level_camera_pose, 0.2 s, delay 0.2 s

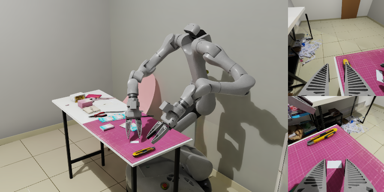R -61 803 1486, 3 77 -64, -100 0 -5, 58. L 40 722 1309, -68 66 -32, -43 0 90, 47. Camera 841, 0 34 94, 100 0 0
R485701621503577436400500495058 L510681577432566468457500590047

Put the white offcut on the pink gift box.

R485703620503576435400500495060 L510681577433566468457500590048
